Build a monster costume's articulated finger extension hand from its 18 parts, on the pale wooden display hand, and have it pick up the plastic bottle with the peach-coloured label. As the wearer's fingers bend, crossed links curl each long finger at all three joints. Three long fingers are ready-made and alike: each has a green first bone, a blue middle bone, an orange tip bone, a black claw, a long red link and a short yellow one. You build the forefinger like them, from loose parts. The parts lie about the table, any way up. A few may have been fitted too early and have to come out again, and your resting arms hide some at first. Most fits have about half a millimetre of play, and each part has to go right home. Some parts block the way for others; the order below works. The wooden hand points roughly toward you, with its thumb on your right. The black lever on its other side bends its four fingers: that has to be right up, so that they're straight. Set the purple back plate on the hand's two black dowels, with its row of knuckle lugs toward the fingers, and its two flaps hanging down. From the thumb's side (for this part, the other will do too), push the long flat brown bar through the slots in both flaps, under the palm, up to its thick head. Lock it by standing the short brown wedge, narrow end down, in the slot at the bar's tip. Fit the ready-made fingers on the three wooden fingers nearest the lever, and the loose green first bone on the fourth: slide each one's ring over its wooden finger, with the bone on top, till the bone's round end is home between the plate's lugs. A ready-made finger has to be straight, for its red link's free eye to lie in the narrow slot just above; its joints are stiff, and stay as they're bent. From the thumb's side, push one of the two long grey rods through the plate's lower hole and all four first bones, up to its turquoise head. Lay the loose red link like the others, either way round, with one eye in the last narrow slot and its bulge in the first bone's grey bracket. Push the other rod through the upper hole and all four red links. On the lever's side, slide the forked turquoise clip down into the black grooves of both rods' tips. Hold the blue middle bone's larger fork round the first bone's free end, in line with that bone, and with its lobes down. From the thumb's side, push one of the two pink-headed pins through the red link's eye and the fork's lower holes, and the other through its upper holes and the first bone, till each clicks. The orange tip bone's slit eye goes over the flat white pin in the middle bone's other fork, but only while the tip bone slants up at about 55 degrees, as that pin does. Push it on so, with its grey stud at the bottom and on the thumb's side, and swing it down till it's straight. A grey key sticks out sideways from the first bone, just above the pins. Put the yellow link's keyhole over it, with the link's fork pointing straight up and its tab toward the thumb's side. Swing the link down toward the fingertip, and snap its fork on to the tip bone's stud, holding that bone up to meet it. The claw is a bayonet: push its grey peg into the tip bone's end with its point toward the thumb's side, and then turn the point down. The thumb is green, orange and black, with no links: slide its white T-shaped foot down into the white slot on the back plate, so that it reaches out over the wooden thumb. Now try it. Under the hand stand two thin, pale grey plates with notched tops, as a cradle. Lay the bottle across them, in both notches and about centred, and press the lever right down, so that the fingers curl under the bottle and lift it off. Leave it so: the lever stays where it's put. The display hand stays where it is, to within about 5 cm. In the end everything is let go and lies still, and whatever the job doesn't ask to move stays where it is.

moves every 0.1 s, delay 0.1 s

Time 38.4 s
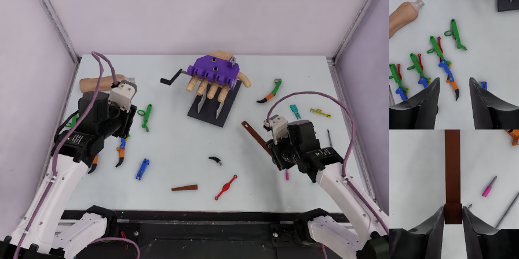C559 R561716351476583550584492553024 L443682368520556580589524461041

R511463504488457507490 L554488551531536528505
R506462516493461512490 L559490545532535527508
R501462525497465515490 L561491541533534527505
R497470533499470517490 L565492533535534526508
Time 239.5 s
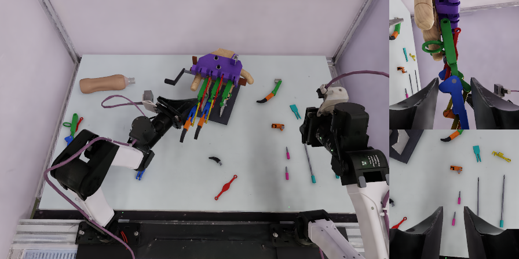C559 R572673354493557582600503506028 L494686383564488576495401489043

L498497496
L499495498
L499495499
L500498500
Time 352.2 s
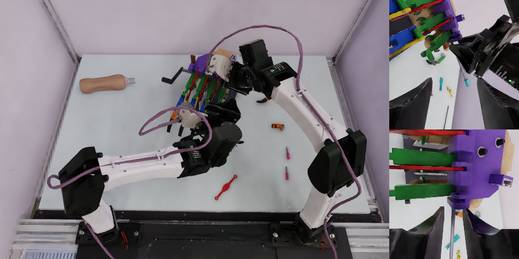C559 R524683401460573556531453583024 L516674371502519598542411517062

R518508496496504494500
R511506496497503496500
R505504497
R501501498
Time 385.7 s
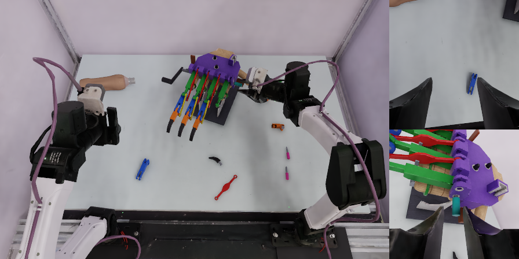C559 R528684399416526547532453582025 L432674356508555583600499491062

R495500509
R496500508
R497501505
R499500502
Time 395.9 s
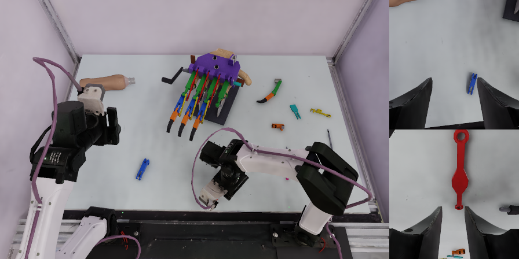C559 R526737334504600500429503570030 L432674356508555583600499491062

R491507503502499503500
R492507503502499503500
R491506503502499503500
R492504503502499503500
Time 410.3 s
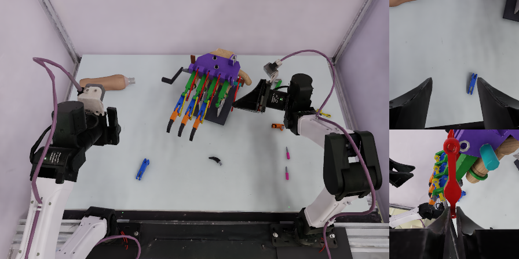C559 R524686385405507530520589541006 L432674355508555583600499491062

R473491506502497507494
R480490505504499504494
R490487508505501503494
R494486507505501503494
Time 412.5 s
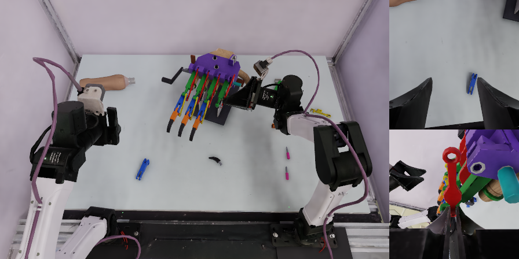C559 R516684386404500527511590541007 L432674355508555583600499491062

hold
hold
R499497499500498499494
R499495499499496498494
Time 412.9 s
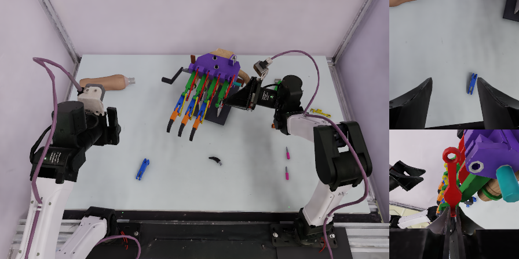C559 R516684386404500527512590541007 L432674355508555583600499491062

R498493499498495497494
R497488500498494497494
R497486500498493498494
R497487498499493498494
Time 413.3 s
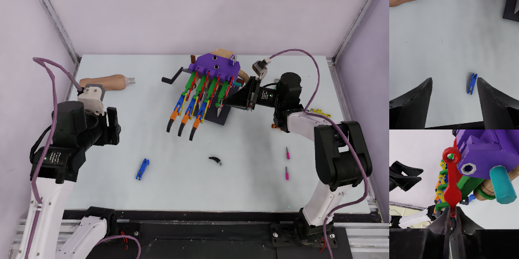C559 R516685387403504525514592538007 L432674355508555583600499491062

R498491497500494499494
R498496497501495500494
R498496497502495500494
R498494498502496501494
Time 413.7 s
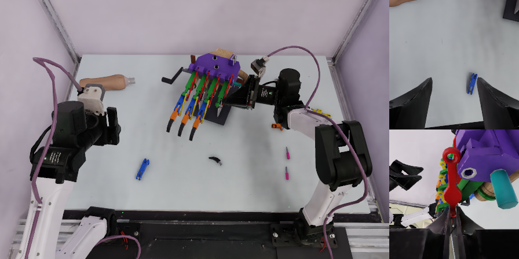C559 R516685387403506523514592536007 L432674355508555583600499491062

R498494498502496501494
R498494498502496501494
R498494498502496501494
R498494498502496501494
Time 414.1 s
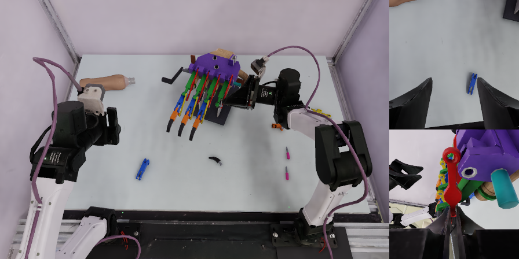C559 R516685386403506523514592536007 L432674355508555583600499491062

R498494499502497501494
R499494500502498501494
R499494500
R499496500
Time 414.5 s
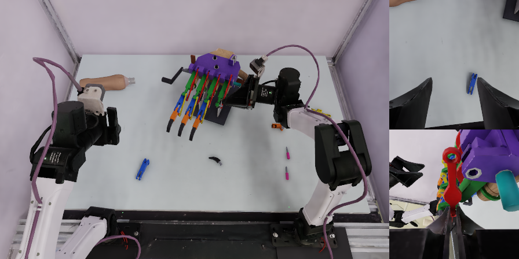C559 R516684386402506520513592537007 L432674355508555583600499491062

R499497501
hold
hold
hold
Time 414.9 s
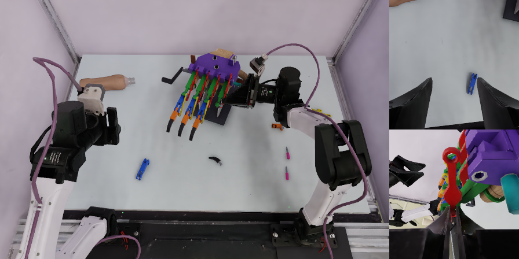C559 R515683386402505520512591539007 L432674355508555583600499491062

hold
hold
R501503500497500501494
R502506499495500501494
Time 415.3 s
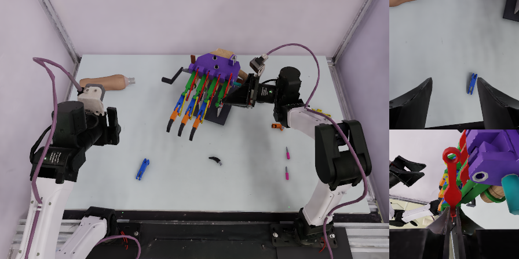C559 R515683386402505520512592538007 L432674355508555583600499491062

R502506499495500501494
R502505498495500501494
R502504497496500501494
R501505497496500501494
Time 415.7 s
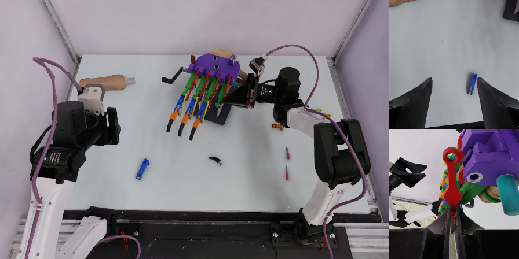C559 R515683386402504520511593535007 L432674355508555583600499491062

R501506497496500501494
R500507497495500501494
R499508497495500501494
R499508497495500500494
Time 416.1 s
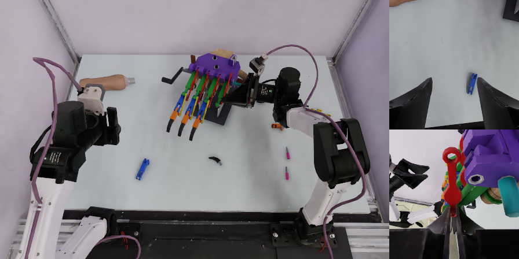C559 R515683387402503520510594534007 L432674355508555583600499491062

R499508496495500500494
R499508496495500500494
R500508497495500500494
R501508496495500500494
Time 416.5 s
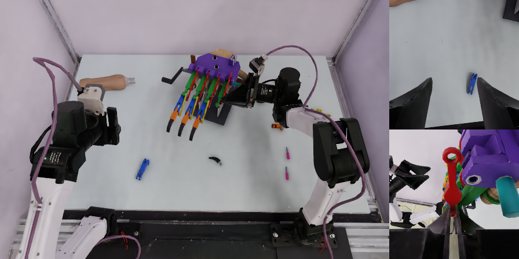C559 R515683387402503520509594532007 L432674355508555583600499491062

R501508496495500500494
R502508495495500501494
R503508495495500500494
R503507496496500500494
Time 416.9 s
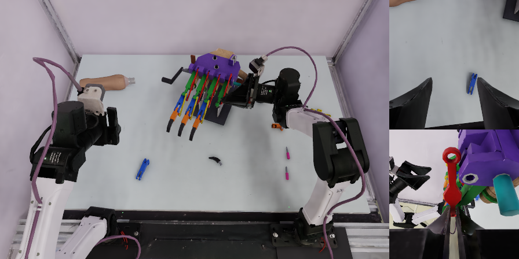C559 R515683387402503520508595529007 L432674355508555583600499491062

R501505497
R500504497
R500504497
R500505497
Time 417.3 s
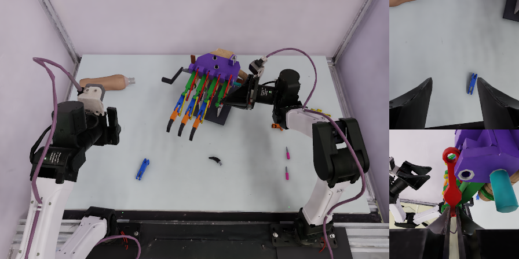C559 R515684386402503520508596528007 L432674355508555583600499491062

R500504498
R500504498
R500503499
R500502500
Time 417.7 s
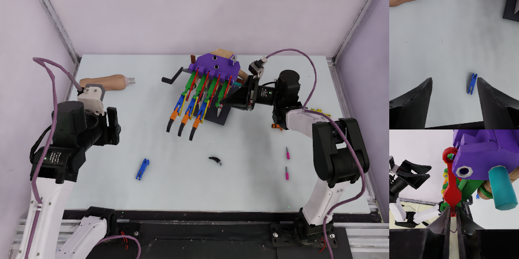C559 R515684386402503519508596528007 L432674355508555583600499491062

hold
hold
hold
hold
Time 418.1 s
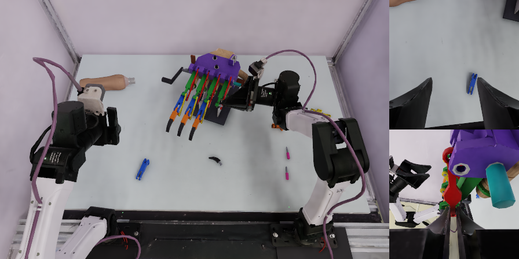C559 R515685385402503519508596527007 L432674355508555583600499491062

R499501501500503500494
R497502502501505500494
R497503503502507500494
R497502504503507500494
R498503503503506499494
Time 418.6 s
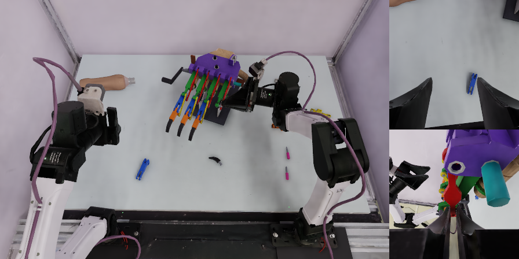C559 R515686386402503521509596527007 L432674355508555583600499491062

R499501503505504498494
R499501503506503498494
R499502503507503498495
R500503503507503498495
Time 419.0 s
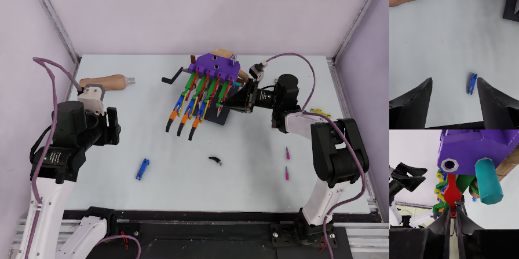C559 R515687386403503523510595529006 L432674355508555583600499491062

R500504503507502497495
R500503503506502498495
R500502503504502498495
R500502503503502499495
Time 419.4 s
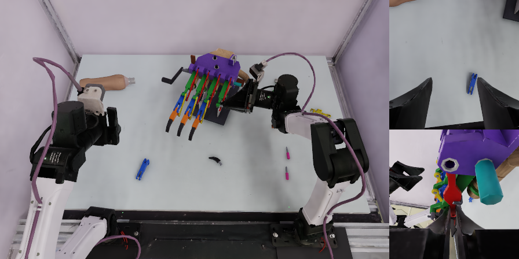C559 R515688386403504524511594532006 L432674355508555583600499491062

R500502503503502499495
R500501502503502499495
R500501503503502499495
R500501502502502499495
R500501502
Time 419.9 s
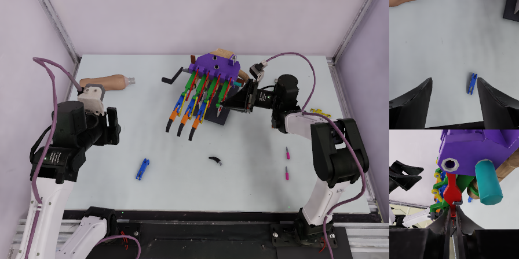C559 R515688386403504524512593534006 L432674355508555583600499491062

R500501502
hold
hold
hold
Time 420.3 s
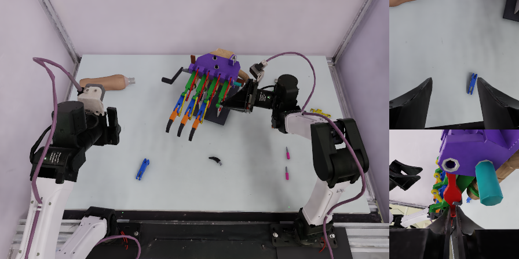C559 R515688386403504524512593535006 L432674355508555583600499491062

R500500500500500500495
R500500500500500500514
R500500500500500500507
R500500500500499500506
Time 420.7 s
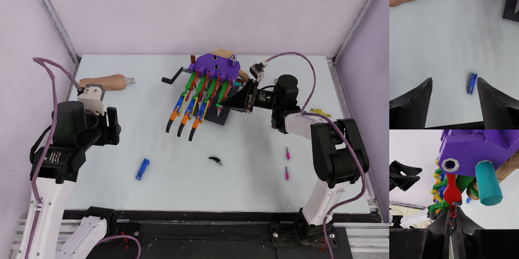C559 R515689387403504526513593534011 L432674355508555583600499491062

R500497497501497501500
R499495496502496501500
R499495496502496501500
R499495497502496501500
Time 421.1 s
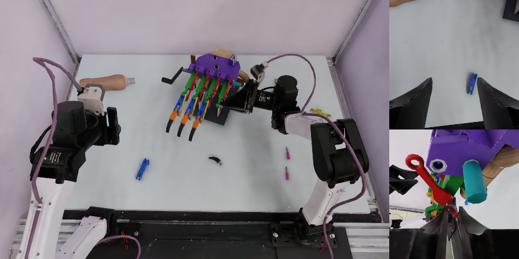C559 R515690387404505528515593533014 L432674355508555583600499491062

R500495497502497501500
R500495498502497501500
R500495500502498501500
R500496501
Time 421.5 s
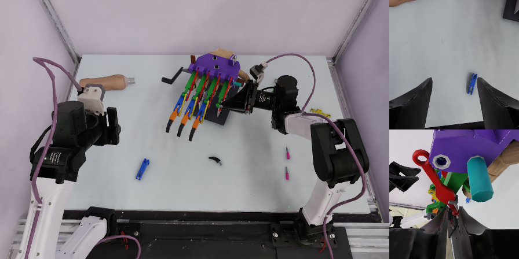C559 R515689386403505525513593533014 L432674355508555583600499491062

R499496502
R499497503
R500499503
R500501502
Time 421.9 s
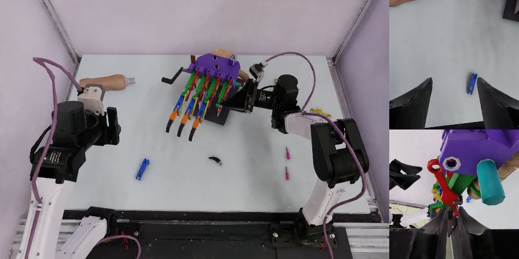C559 R515688386403504524512593536014 L432674355508555583600499491062

R500502501
hold
hold
hold
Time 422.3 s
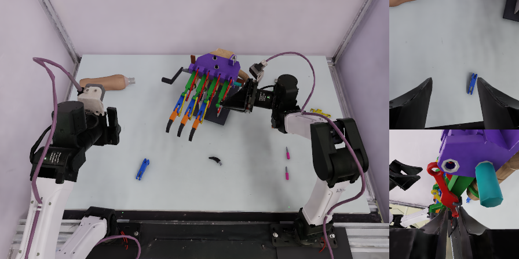C559 R515688386403504524512593535014 L432674355508555583600499491062

R500501500504501498500
R500501500508501497500
R501501500512501495500
R501500500515500494500
R501499499512500495500
R500496499509501496500
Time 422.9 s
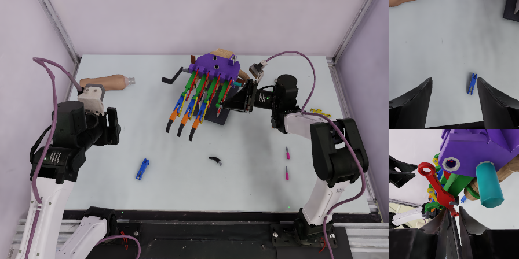C559 R515690386403505524515590542014 L432674355508555583600499491062

R500493499507501498500
R500492498505501498500
R500491498505501499500
R500491498504501499500
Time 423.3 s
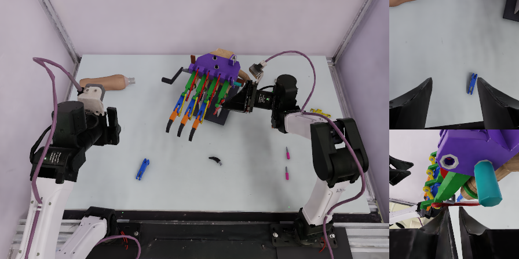C559 R515691386403506524517588545014 L432674355508555583600499491062

R500490498504501500500
R499493499
R499497499
hold
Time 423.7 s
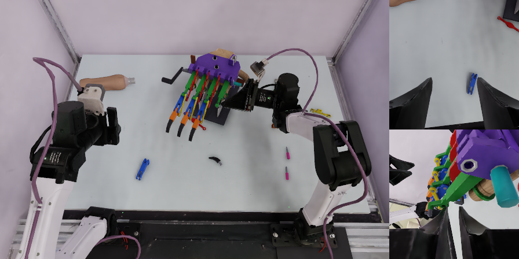C559 R515688386403506525517586548014 L432674355508555583600499491062

R499502499
R499502499
R499502499
R499502499
R500502499
R500502500
R500502500
R500502500
R500502500
R500502500
R500502500
R500502500
R500502500
R500502500
R500502500
R500502500499500500486
R500502500499500500486
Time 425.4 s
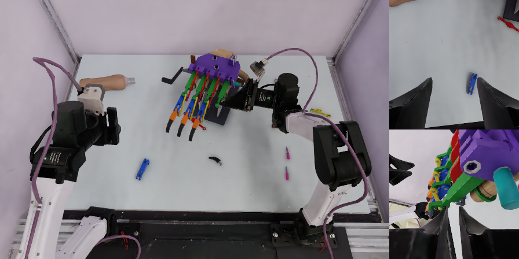C559 R515688386403505525517586549011 L432674355508555583600499491062

R500503500499500499493
R500503500
R500502500
R500502500
R500502500
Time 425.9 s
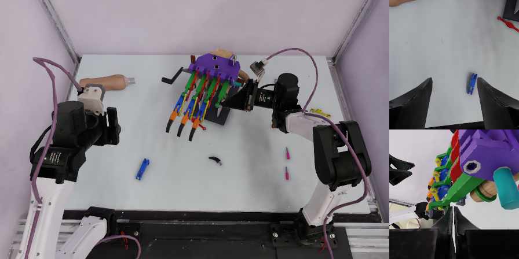C559 R515688386403505525517586548000 L432674355508555583600499491062

hold
hold
hold
hold
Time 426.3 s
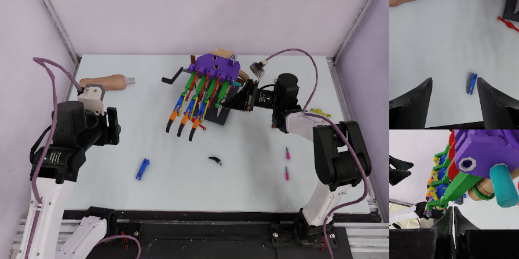C559 R515689386403506525518586547000 L432674355508555583600499491062

hold
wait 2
R510498498
R519497495
R528498491
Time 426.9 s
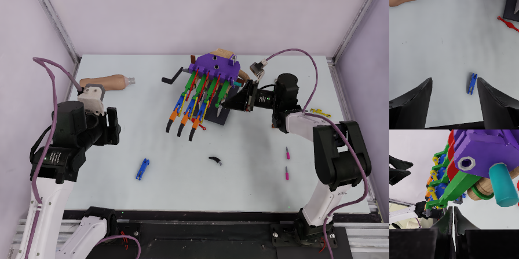C559 R515689386403507525518586548000 L432674355508555583600499491062

R533500486502500500500
R535514485510503496514
R533527486519505493514
R533545488529509487529
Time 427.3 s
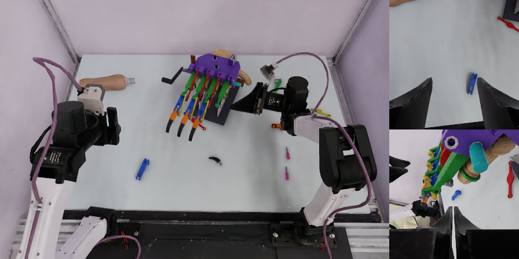C559 R524692385405508529522585549007 L432674355508555583600499491062

R534554492536511482518
R519556502543514477512
R502553512547515473500
R478547519546514472500
